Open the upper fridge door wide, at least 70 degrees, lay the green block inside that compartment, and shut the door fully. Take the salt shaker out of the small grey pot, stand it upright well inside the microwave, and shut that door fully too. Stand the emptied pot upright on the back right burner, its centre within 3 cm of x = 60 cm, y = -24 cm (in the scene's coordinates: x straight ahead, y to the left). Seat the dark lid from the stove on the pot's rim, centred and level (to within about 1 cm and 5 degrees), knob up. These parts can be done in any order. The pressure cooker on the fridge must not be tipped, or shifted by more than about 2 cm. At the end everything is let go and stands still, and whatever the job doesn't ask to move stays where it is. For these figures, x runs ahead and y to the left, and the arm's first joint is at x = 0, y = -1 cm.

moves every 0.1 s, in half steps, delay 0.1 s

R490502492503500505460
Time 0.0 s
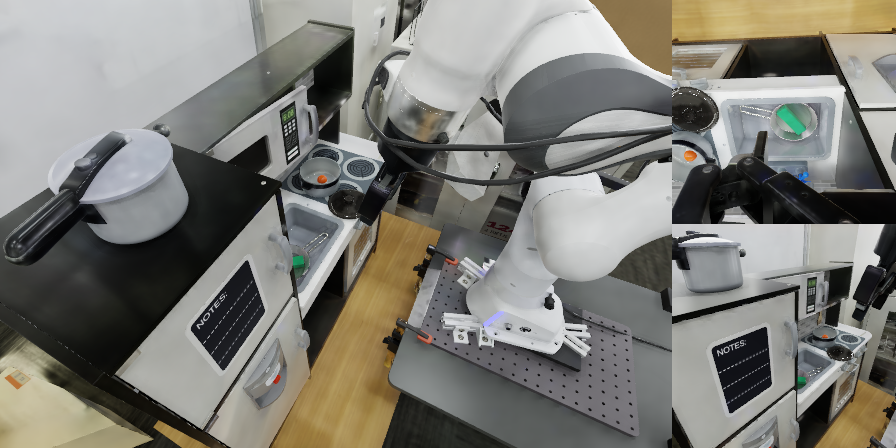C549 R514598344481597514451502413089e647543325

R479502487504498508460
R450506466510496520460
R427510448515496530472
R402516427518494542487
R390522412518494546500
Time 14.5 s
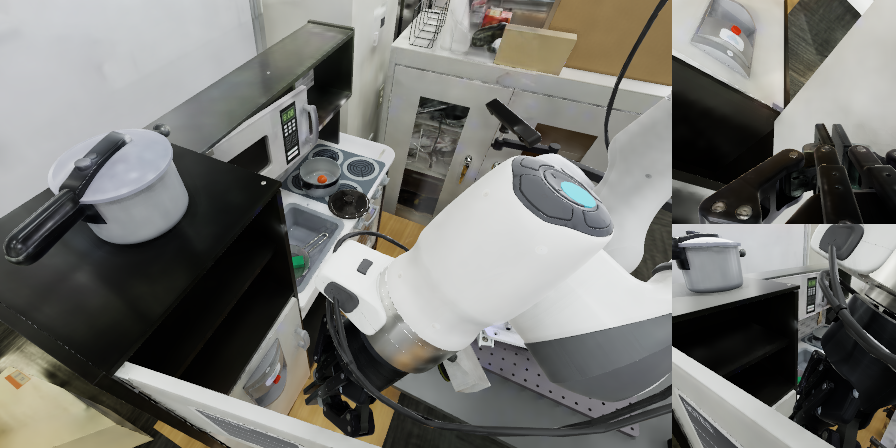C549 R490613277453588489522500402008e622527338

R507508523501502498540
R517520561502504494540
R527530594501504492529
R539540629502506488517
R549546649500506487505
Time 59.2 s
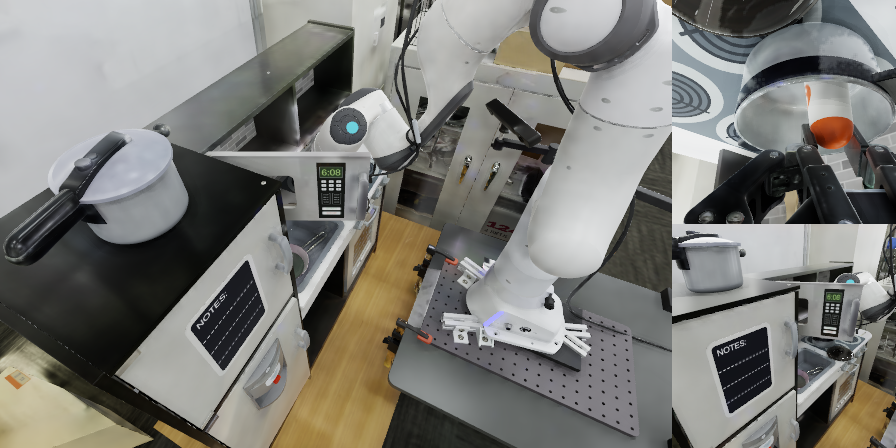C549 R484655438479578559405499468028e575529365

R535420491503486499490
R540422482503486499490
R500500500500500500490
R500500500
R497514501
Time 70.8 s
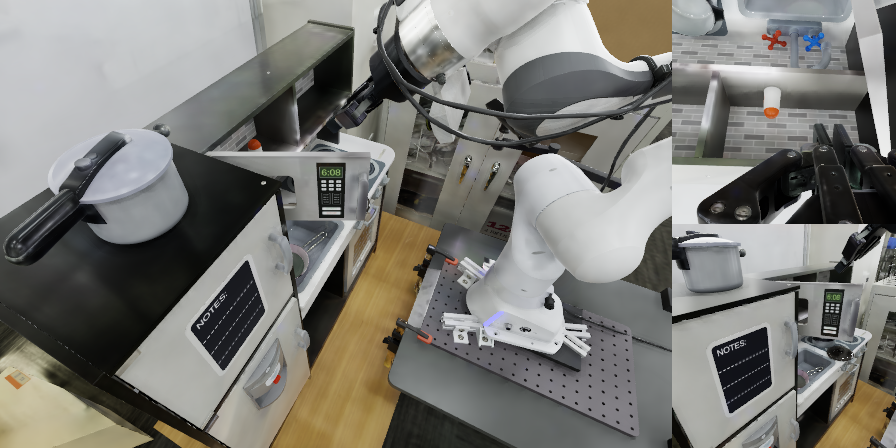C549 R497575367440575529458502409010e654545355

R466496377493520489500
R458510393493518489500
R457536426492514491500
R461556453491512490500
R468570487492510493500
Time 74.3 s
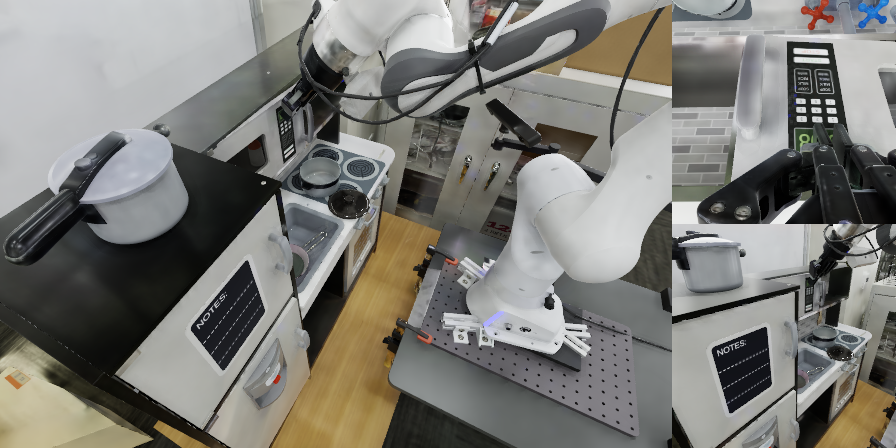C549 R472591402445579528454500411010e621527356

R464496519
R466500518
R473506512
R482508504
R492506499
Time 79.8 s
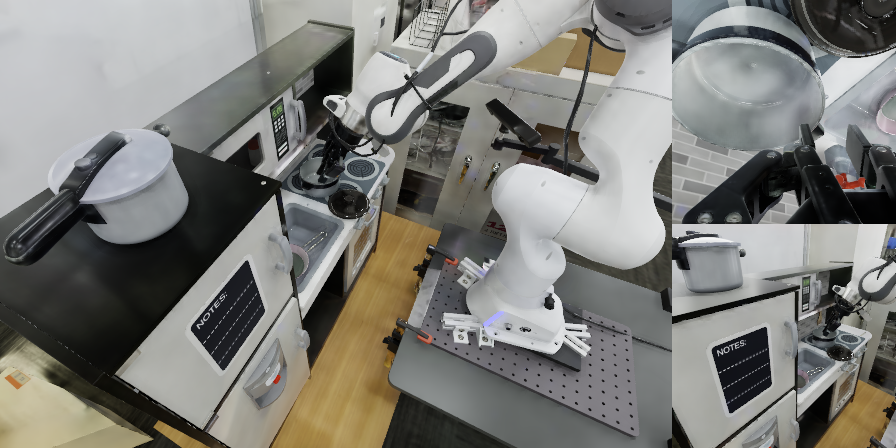C549 R487652425453588492515499401031e610538392

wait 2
R499512502
R497524503
R497536503503502499500
R495546503
R491546503
R491544503
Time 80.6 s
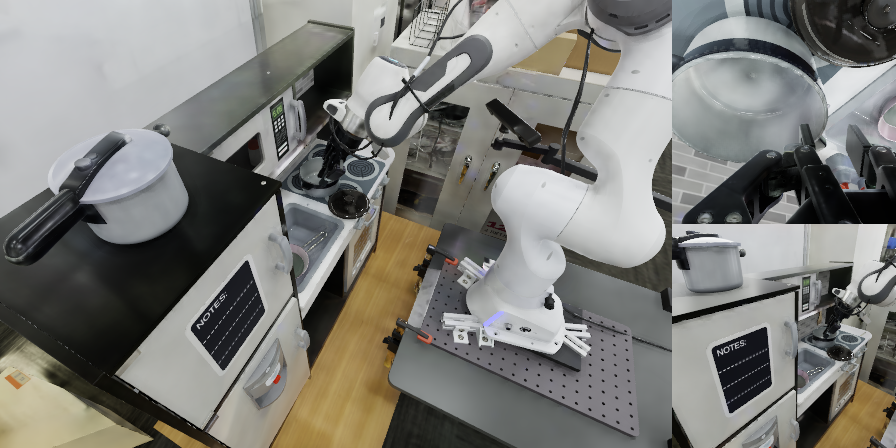C549 R487655425454588492515498401030e608538393

R492538504
R494534506
R496522507506500502500
R495514509506500502500
R493506508505500504500
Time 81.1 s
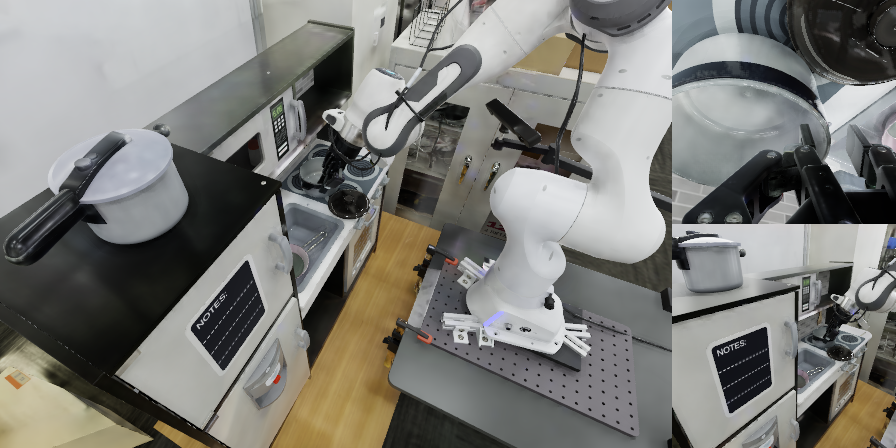C549 R487661425455589491515498401030e604539396

R493504508505500504500
R493504508505500504470
R493504508505500504470
R494504504503500503471
R496504501502500501486
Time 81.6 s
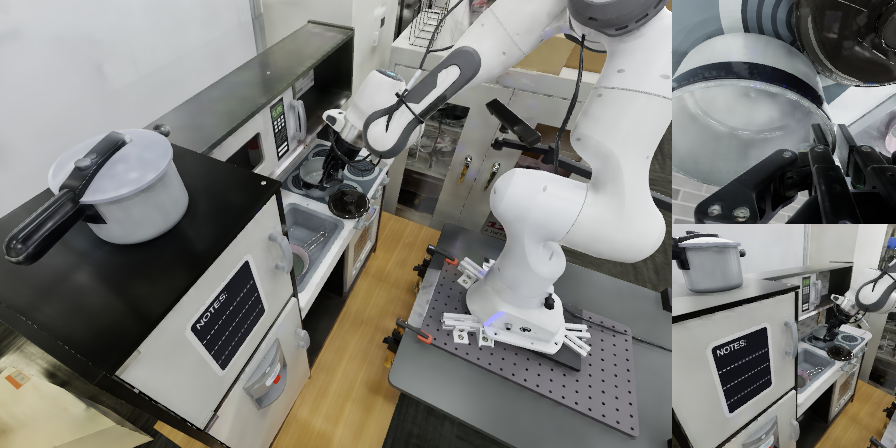C549 R487662426454589493515500401009e604540396

R496502499500502500495
R500502500500502500495
R500502500500502500495
hold
hold
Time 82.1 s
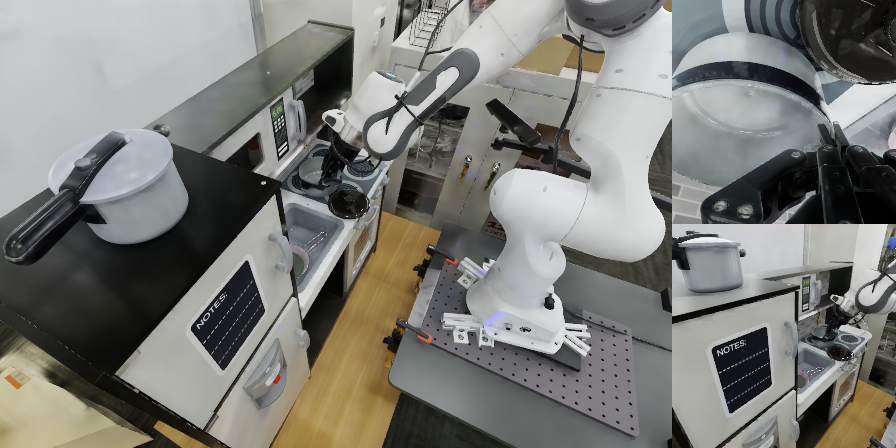C549 R486662426453588494515501401005e603540396

hold
R503502499
R503488499
R503476499
R503466499
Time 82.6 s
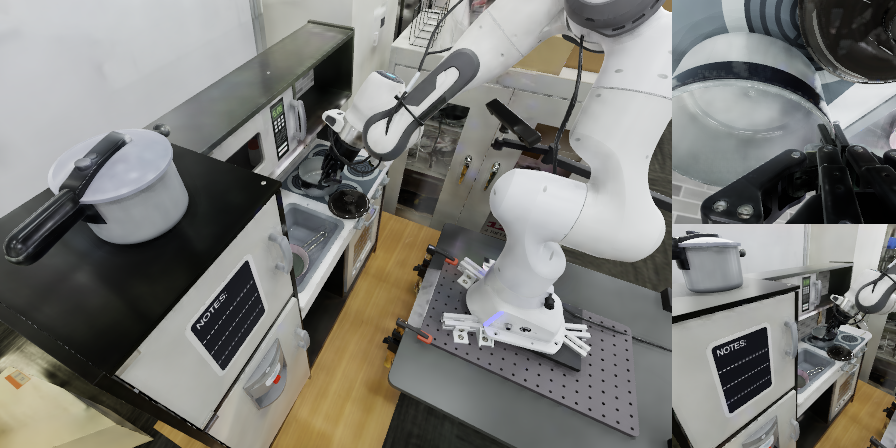C549 R486662426453588494515501401005e604540396

R504456499
R506462502
R508472503
R506482500
R505486497
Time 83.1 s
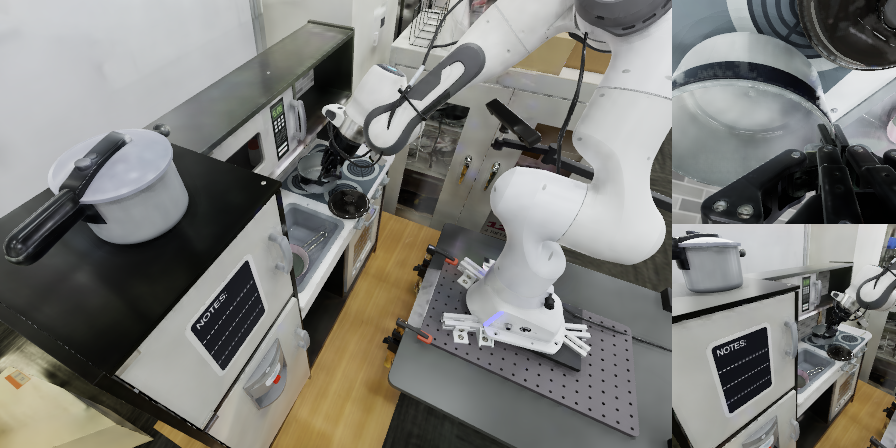C549 R486658426452588494514501401005e606539395

R505488497
R505488497
R504490499
R504492499
R504498501
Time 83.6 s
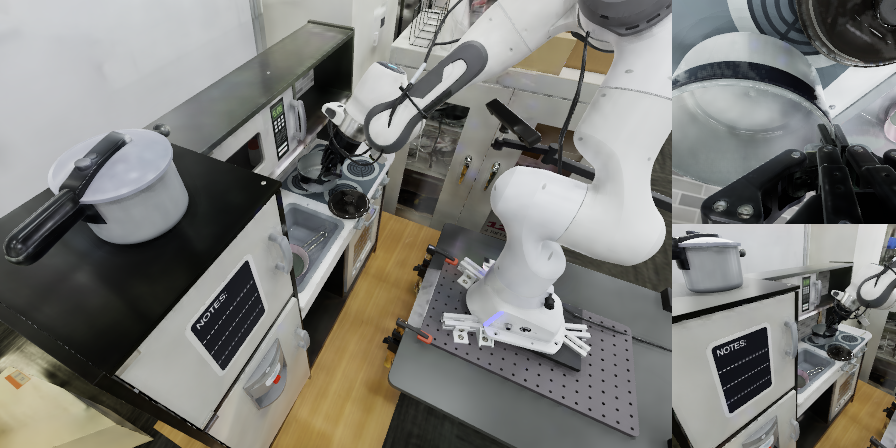C549 R486657426453588493515501401005e607539395

hold
R504502499
hold
hold
hold
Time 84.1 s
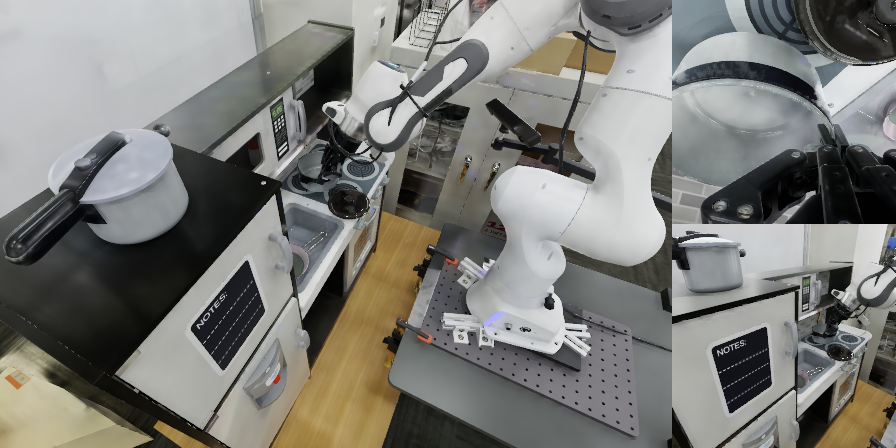C549 R486656425453588493514500401005e607539394

R503502503
R503500505
R503500505
R501500503
hold
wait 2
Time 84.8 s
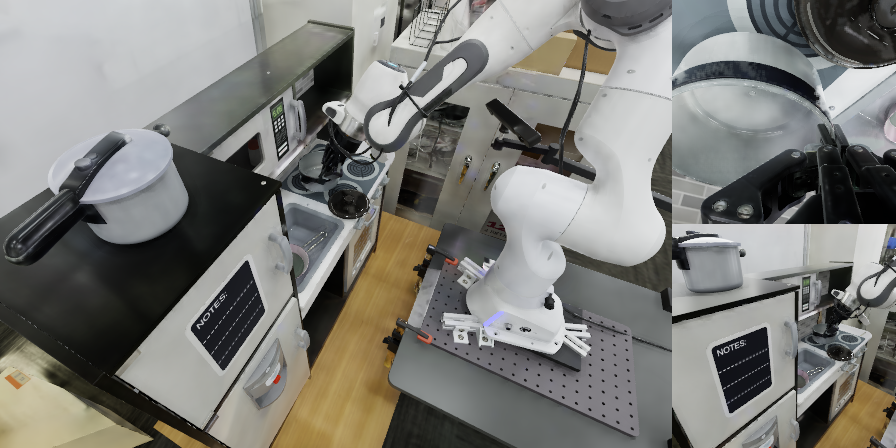C549 R487656426454588494514500401005e607538393

hold
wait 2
R502500513
R504500527
R511502556500502500495
R514502585498504499495
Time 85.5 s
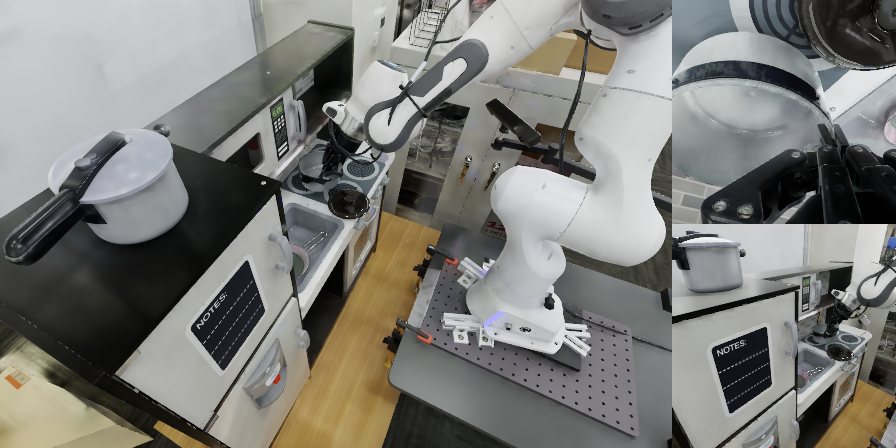C549 R487656426454588494515501401005e607538393

R518502603
R514502608496504501495
R507502604494504504495
R501506597492502506495
R493512578491500508495
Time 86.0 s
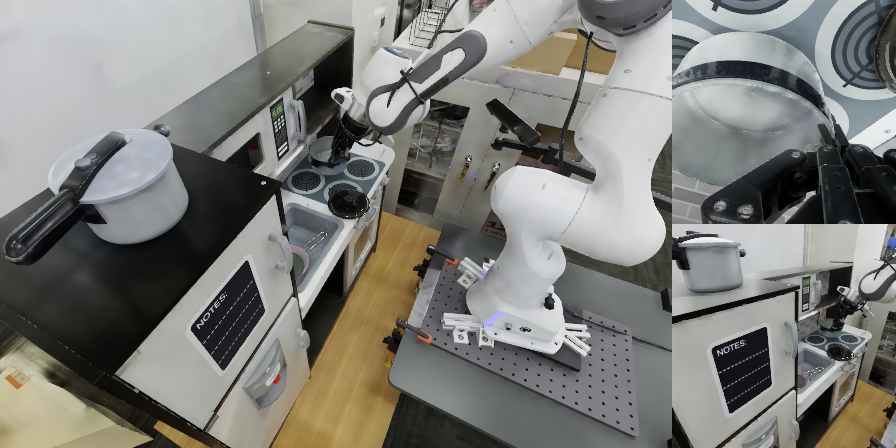C549 R493656443456590499511504401005e608539394

R488520561489500507495
R482526536489498507495
R480530521491498508495
R480532510492496506495
R481534506494496506495
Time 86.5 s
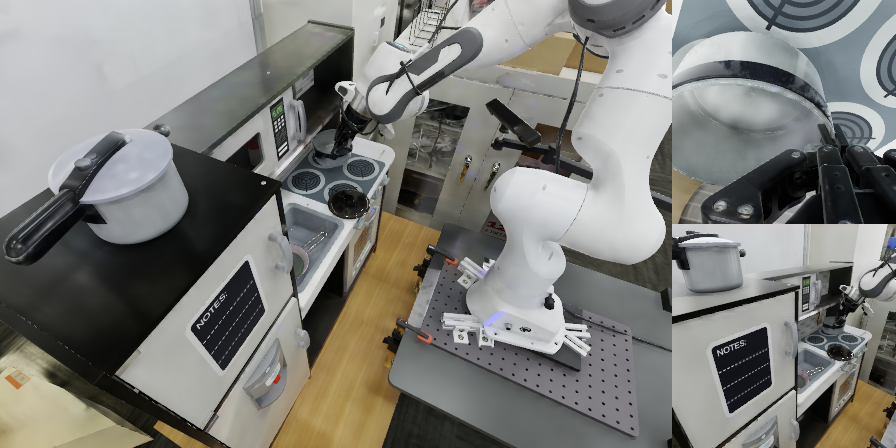C549 R495657454455589499508503400005e609542399

R481532506494496506495
R480532508496498507495
R480526510496498507495
R480522510496498505495
R480518510496496505495
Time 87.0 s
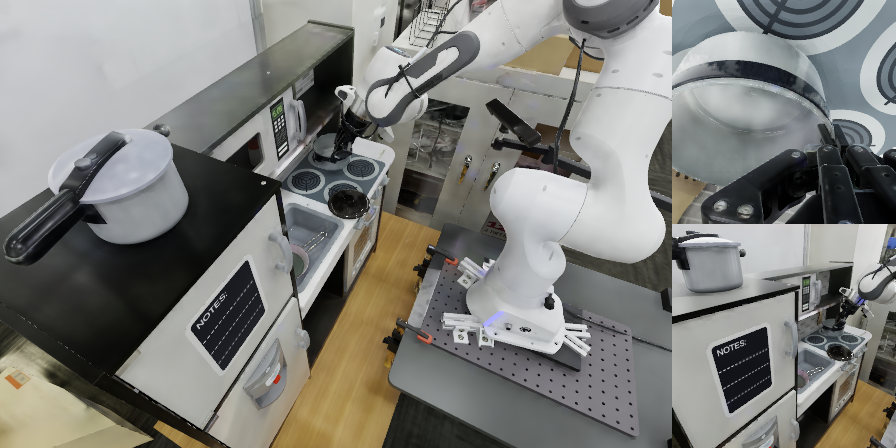C549 R495659454455589497509502400005e608543400

R482516511496498505495
R482516511496498505495
R484518509496498505495
R483518507496498505521
R485516499494500506521
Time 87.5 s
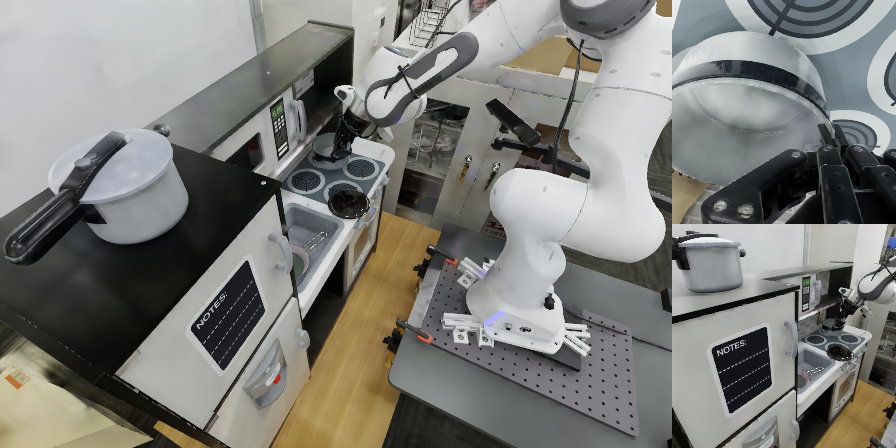C549 R494660455455589498510503400005e608544401

R489512496494500504521
R494506494495502503510
R497502495
R501498496
R503496497
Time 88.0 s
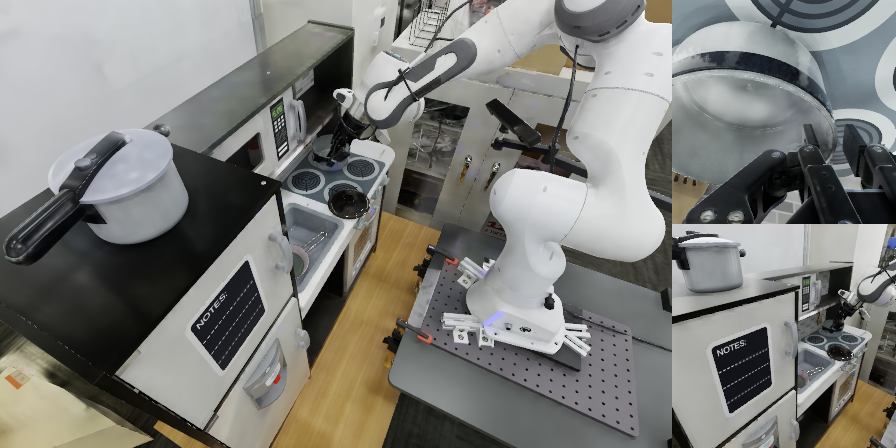C549 R492662455452588495510500401026e609549406

R505496497
R505496497
R506496500
R506496500
R506496500
R506496500
R506496500
R506498500
R507498498
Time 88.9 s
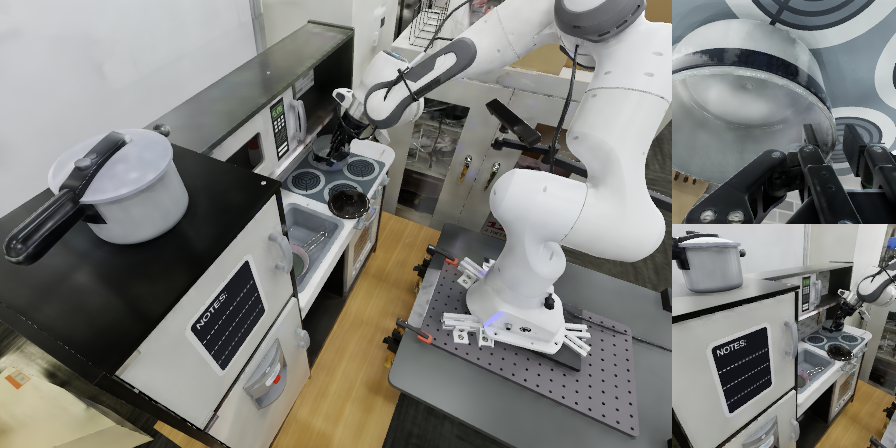C549 R492662455453588495510500400026e609549406

R506500496
R504502495
R502504494
R502504494
R501504496
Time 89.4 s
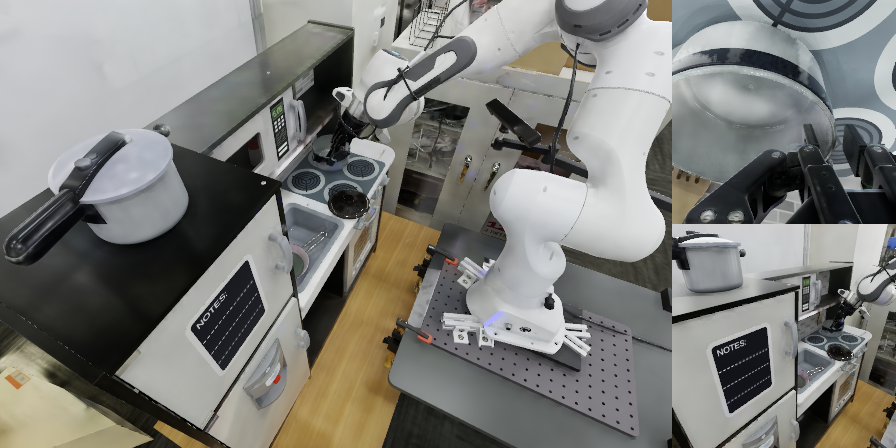C549 R492661455454589496510500400026e609548405

hold
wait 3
R504486501
R506474502
R516456508500502506500
R527442513499504508500
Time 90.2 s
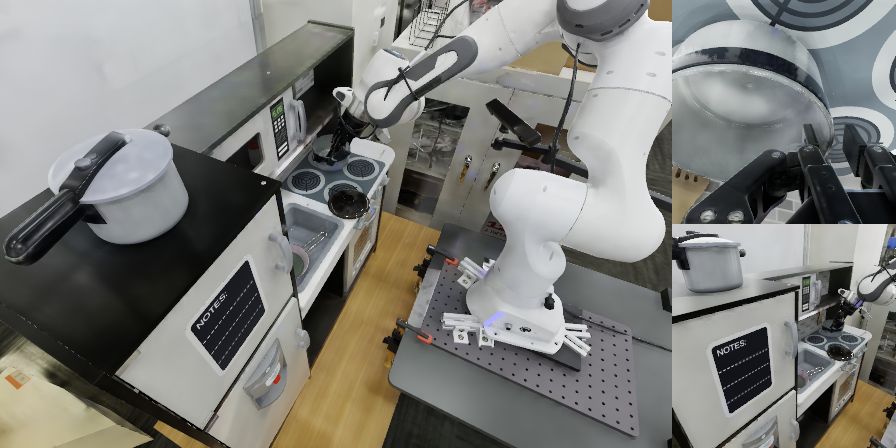C549 R493661455453588496510500400026e609548405

R539444511498506512500
R544450506497506516500
R549468472497506520520
R550480439499504523520
R551492393499506527520
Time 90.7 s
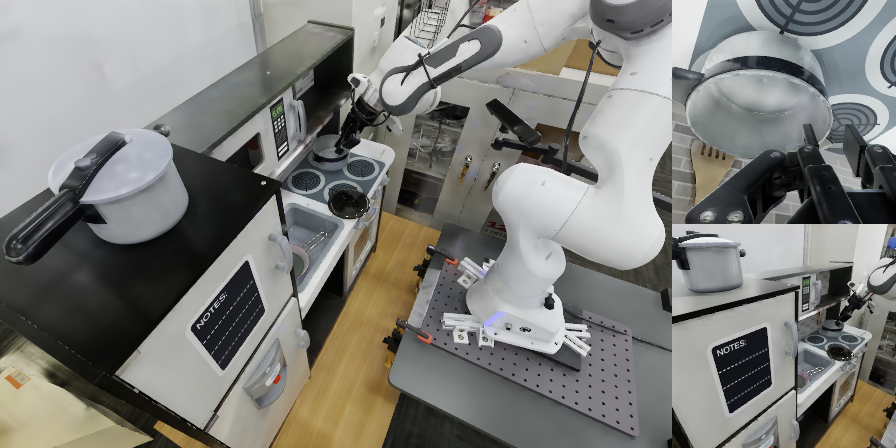C549 R500652457447585499503501400033e620545399

R552498359498506531507
R552500347499506534500
R549498348499506534500
R537494373500504532500
R521488395501502530500
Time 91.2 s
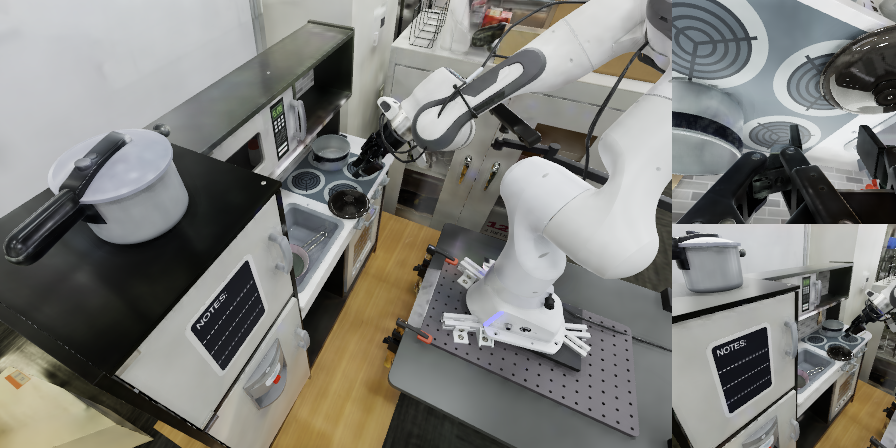C549 R511655435439579502497500400046e633543388

R494492430502500526500
R471500454503498522500
R461504478504496518500
R456510492503496516500
R462504500502496513500
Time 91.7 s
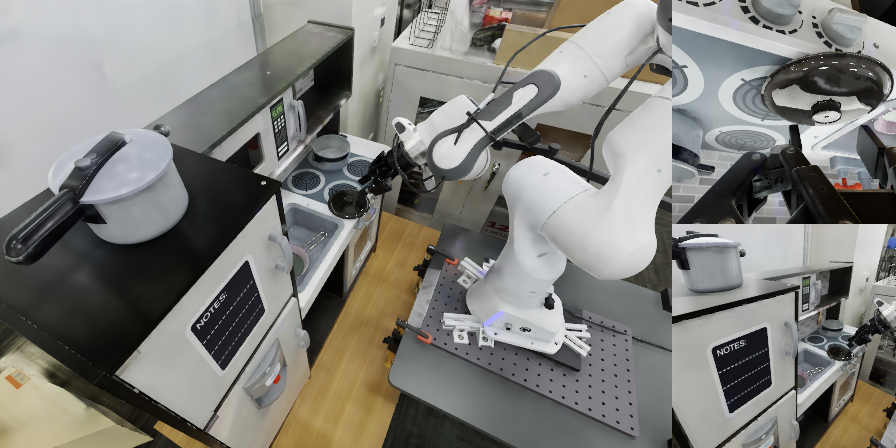C549 R514659420432573504494500400046e636544386

R471498505501496511500
R479492512501496509500
R482488515501498509500
R482488515501498509500
R483488513501496509500
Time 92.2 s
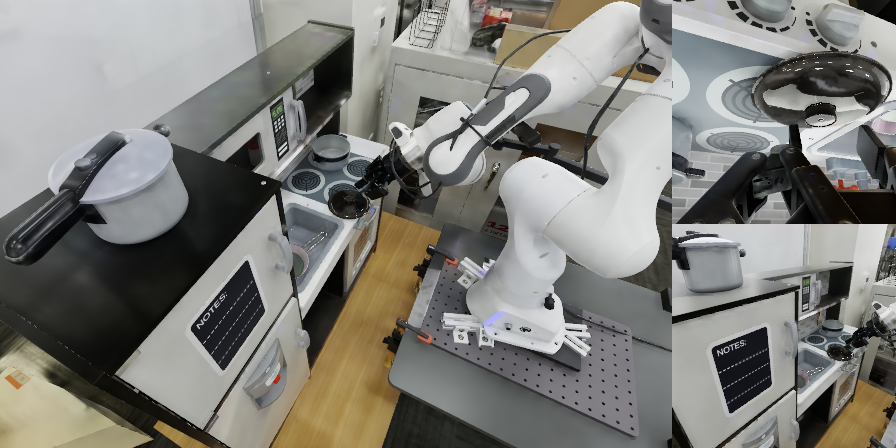C549 R512660419431573504494500400046e634545390

R482488509501496509500
R484490505499498508500
R487492500497498508500
R492496497
R497498497
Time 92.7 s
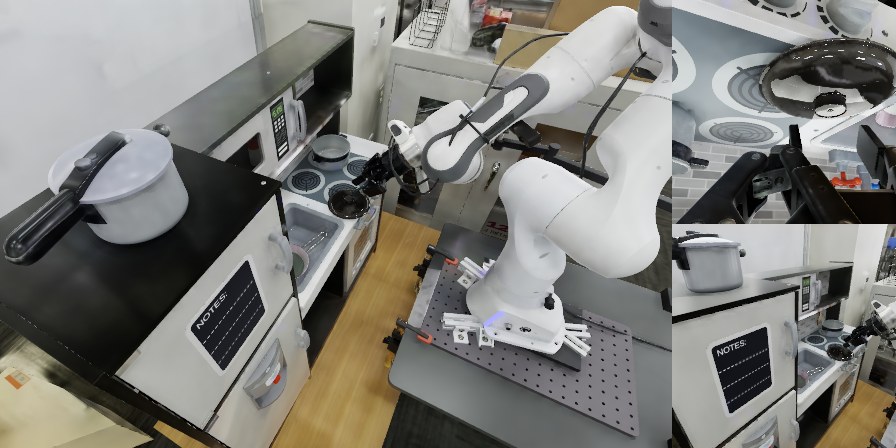C549 R510659421429570503496500400046e635547392

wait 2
R504502499
R504502499
R504502501
R504502499
R504502499
R504502501
R504502501
R498512499
R492520497
R487528496
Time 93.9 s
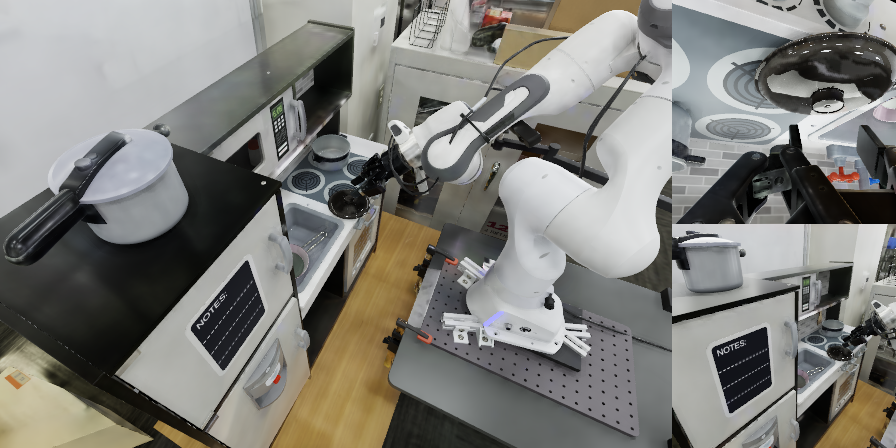C549 R509659420428569502496499400046e636549394

R482534498
R482534504
R482532509
R484528511505502497500e449502531
R485524512505502497500e455502527
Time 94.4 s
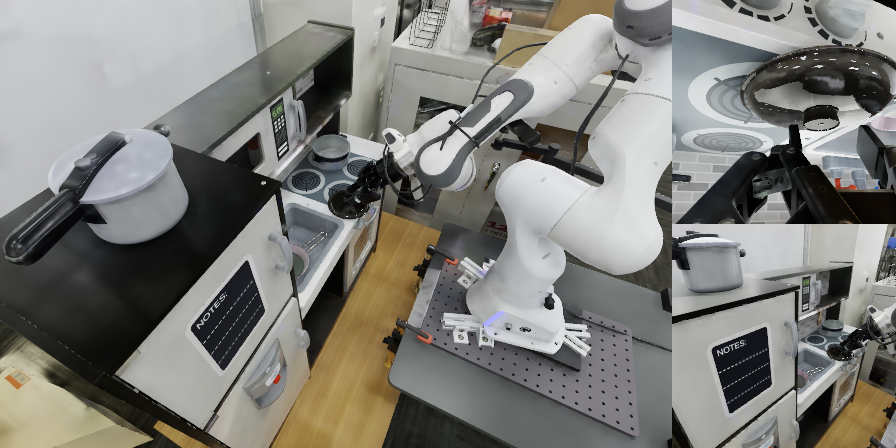C549 R507664418428570501497498400046e631550399

R492516512
R496510511
R501506511
R504504512
R505504510
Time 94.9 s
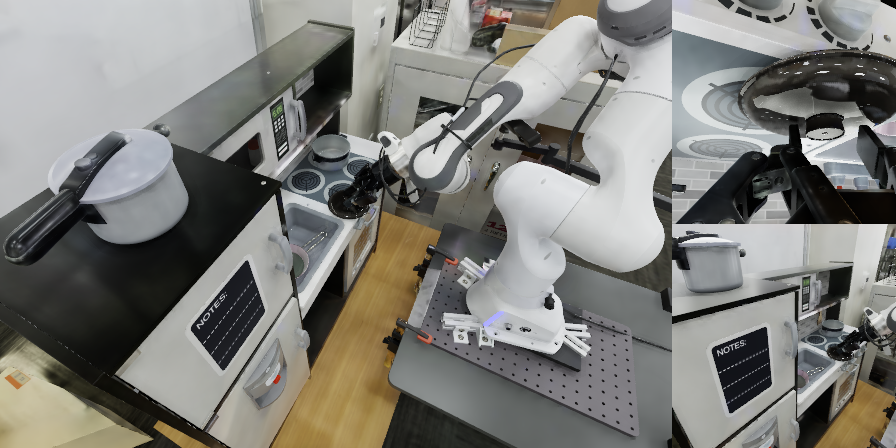C549 R504666419429570501497498400046e627551402

R503502509
R502504507504502499460
R501502504503502499460
R502502501503502499460
R504502501501500498470
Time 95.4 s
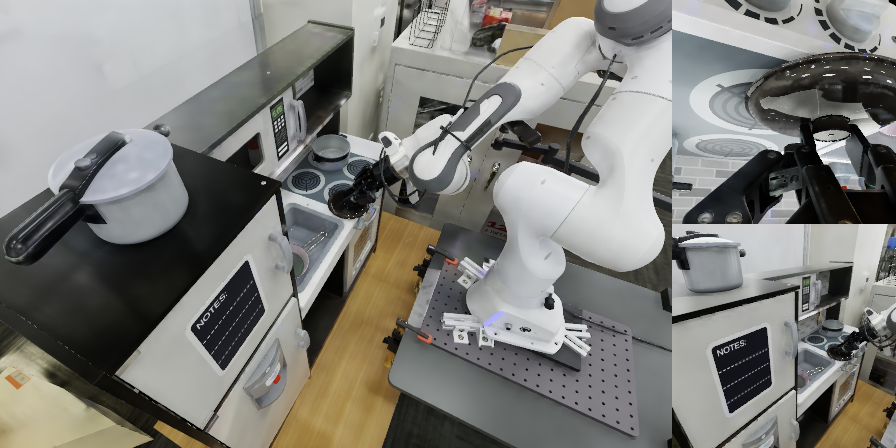C549 R504667420428569503496500400029e627551402

R506504500501500498473
R506502500501500498473
R506502500499500497473
R504502499
R504502499
R504502499
R504502499
R504488499
R503476499
R500438500
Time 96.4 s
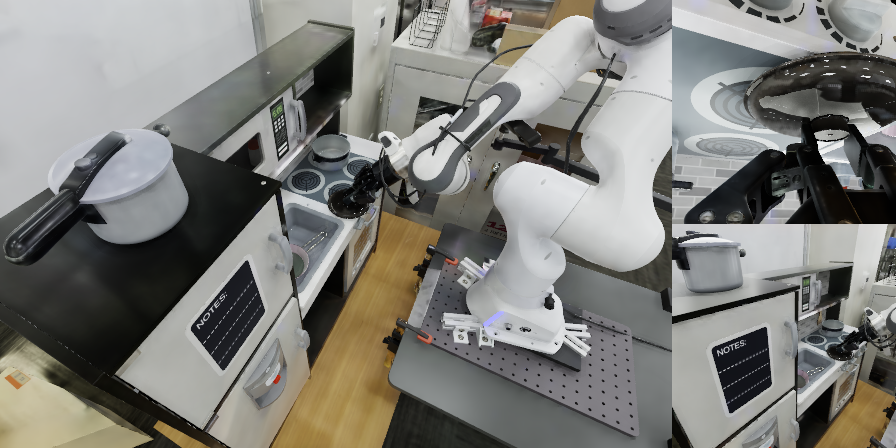C549 R504666420428570504496501400027e626551402

R496404499
R494382500
R498378499
R497402514501506503490
R492422529503508505490
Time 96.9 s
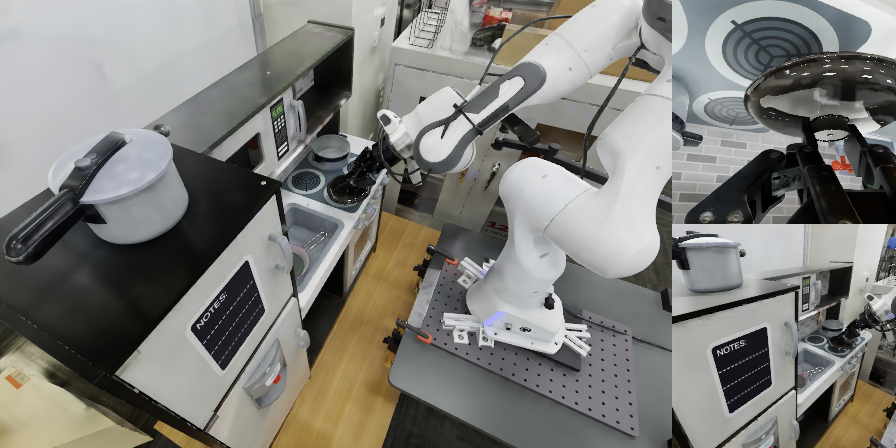C549 R504651421431572503496500400027e632544389

R483450562502514507490
R474468590502518507490
R466476619502522507490
R458482636502524507490
R452482636502522507490
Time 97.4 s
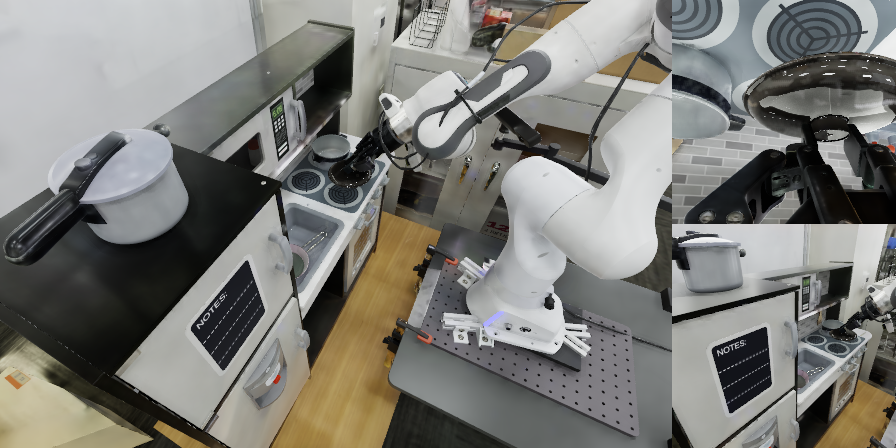C549 R505647430431572508489500401027e633542386

R450484629502522507490
R453482615502520507490
R456484605502520507490
R459486598502518507490
R460488594502518507490
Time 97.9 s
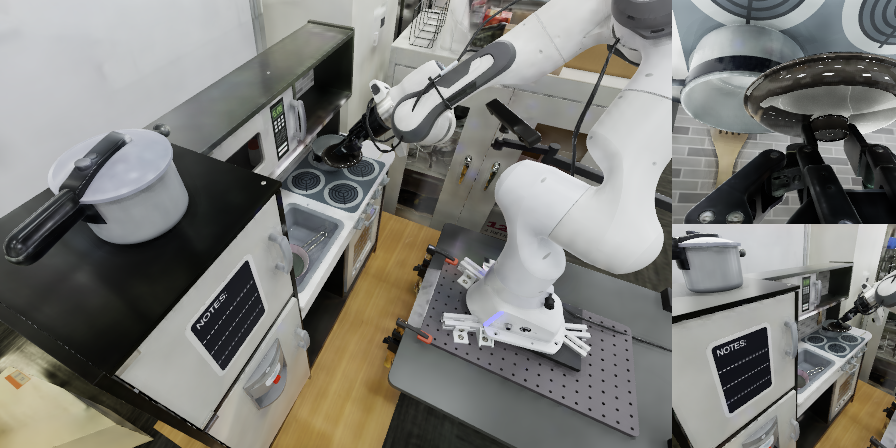C549 R499647453433572517476501403027e622543395

R460490592500516506490
R461492590500516506490
R466492575500514506490
R471494560498512506490
R479496537498508506490
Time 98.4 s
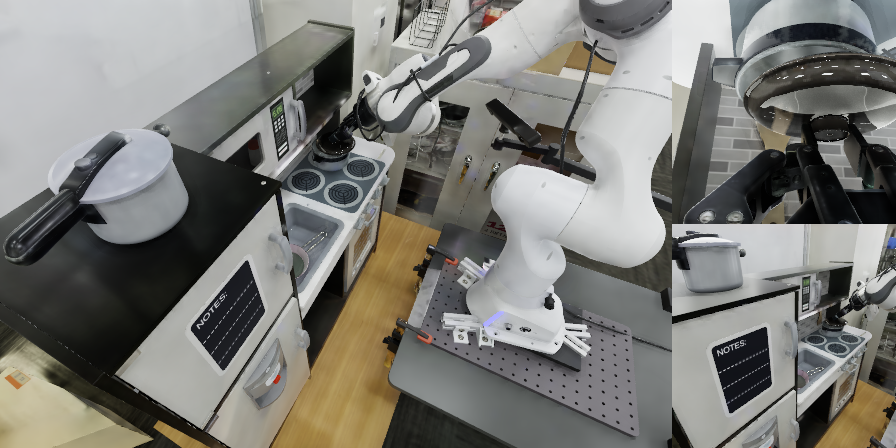C549 R495647468434571523468502405027e614544400

R484498522499506504490
R489498513499504504490
R490500509497504503490
R491500508496504505490
R491500508496504505490
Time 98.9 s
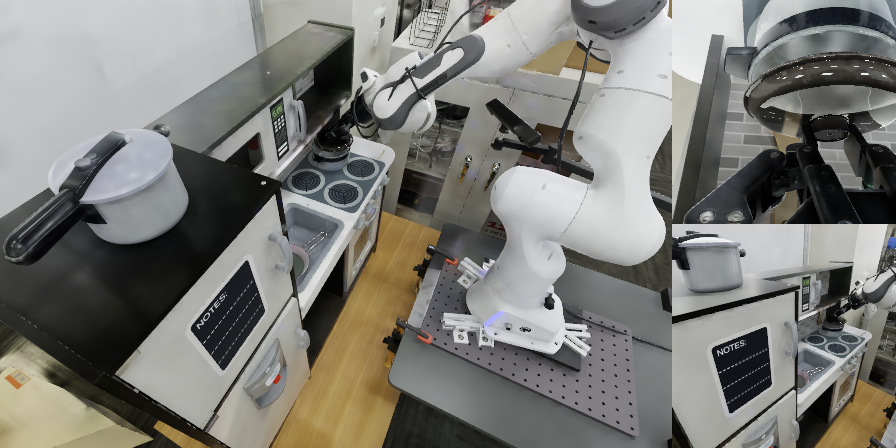C549 R493646471434571525467502406027e612545401

R492500506
R492500504
R493500502
R493500502
R496500501
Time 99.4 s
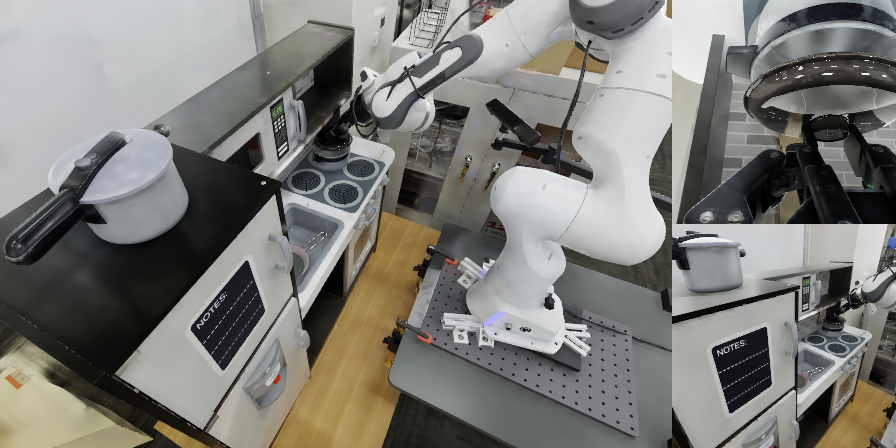C549 R493646472434571525465501406027e612545401

R496500501
R496502499
R496502499
R496502499
R496502499
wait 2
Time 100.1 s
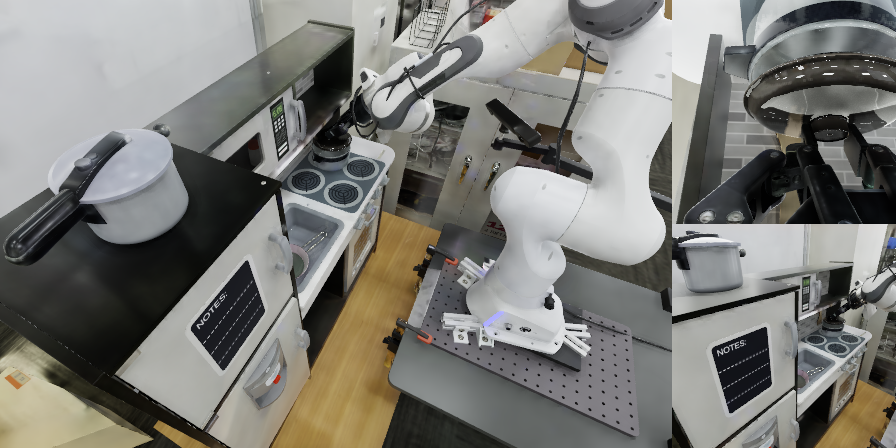C549 R493646472433570525465500406027e612545402

hold
hold
hold
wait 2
R501508498
R499520497
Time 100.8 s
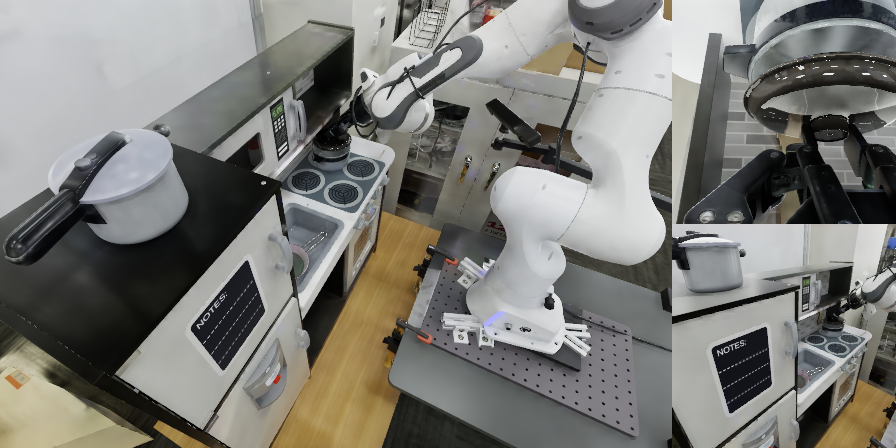C549 R492647472433570525465499406027e612546402

R499526497
R499532497500502500490
R499528497
R498524499
R500516500
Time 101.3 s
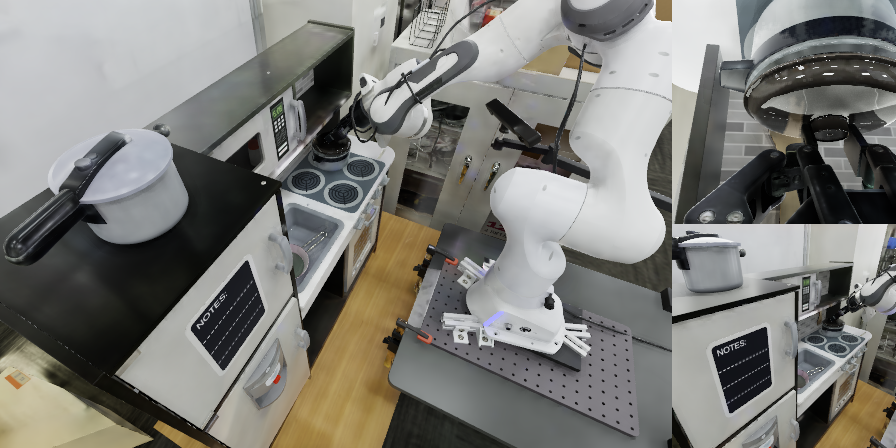C549 R492650471433570525465500406027e611547404

R502508501
R501504503
hold
hold
hold
hold
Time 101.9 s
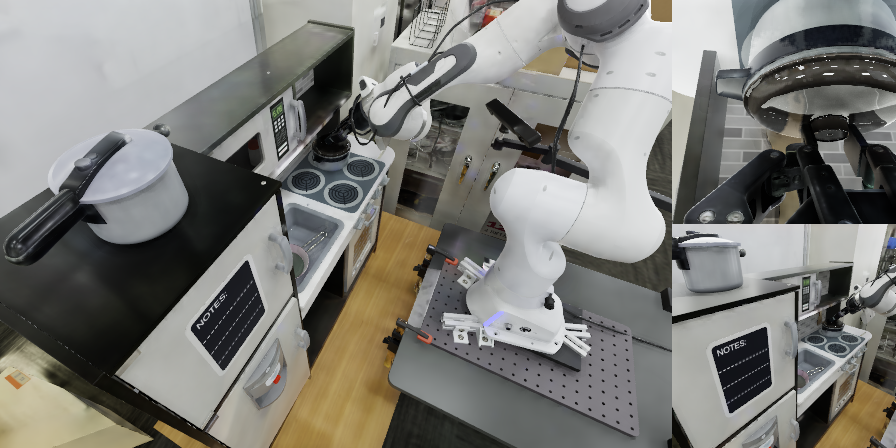C549 R492652471433570525464499407027e611548405

hold
hold
hold
hold
R501500498500500500519
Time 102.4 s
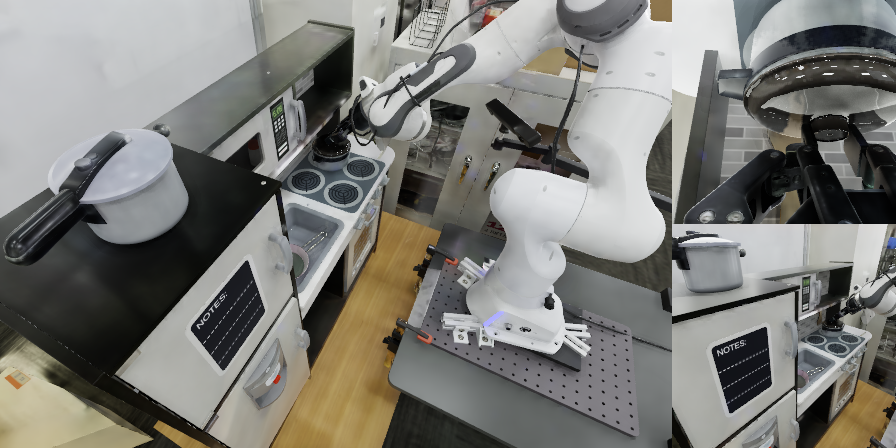C549 R492652471433570525464500407027e610548405

R501500498500500500519
R501500498500500500519
R501500498500500500513
hold
hold
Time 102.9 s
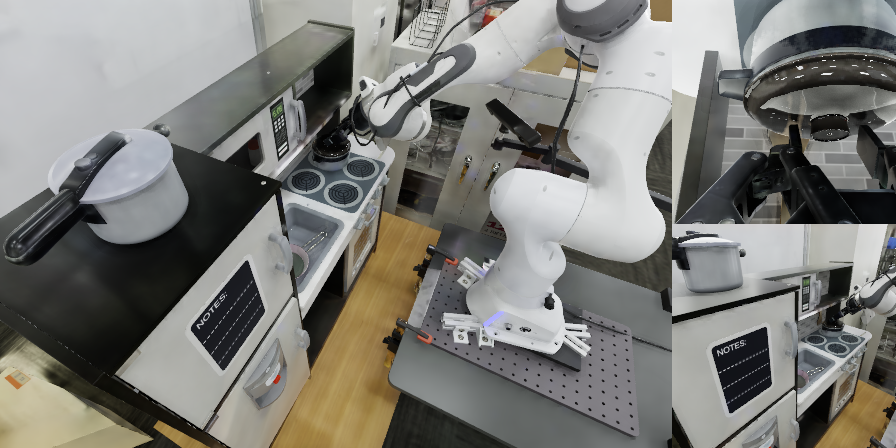C549 R492652471433570525464500407046e611548404

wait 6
R508490496
R517478493
R534460486499500497500
R551446479
R579440466495500490524
R603438457494500481524
R617444449494500475524
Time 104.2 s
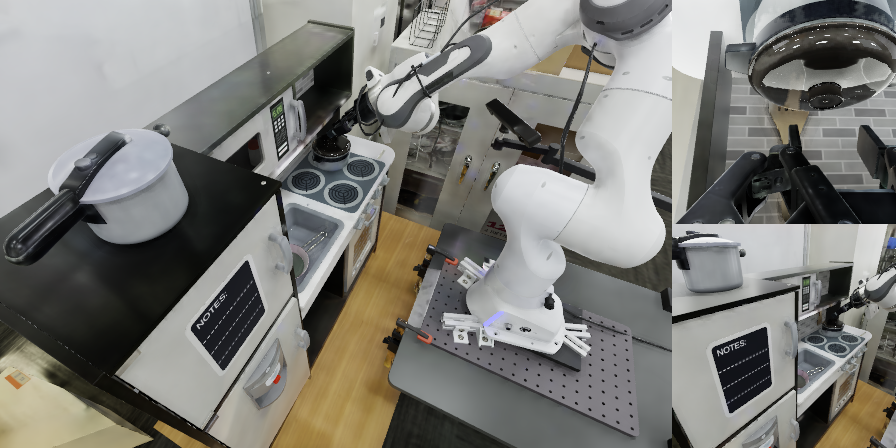C549 R496642471431568525464498407053e618546399

R622452444495500471511
R617470442494502468500
R608482443491504470500
R584500452490504473500
R564514460491504476500
